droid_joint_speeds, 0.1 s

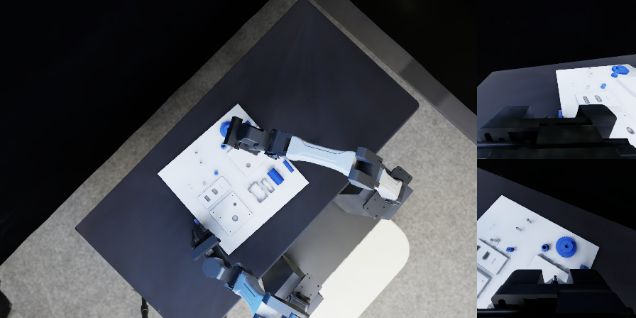R joints 22 128 106 -35 0 0, 488 -50 61, 50 21 -84, 38 -93 0, 10. L joints 12 103 34 47 21 11, 425 286 41, 92 -17 -35, -20 -98 -4, 27. Camera 402 99 1428, 5 -6 -100, -75 -66 0

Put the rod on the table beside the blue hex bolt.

[-0.12, -0.78, -1.13, 0.08, -0.10, -0.10, 0.96, 0.01, 0.03, 0.02, -0.17, 0.03, 0.00, 0.62]
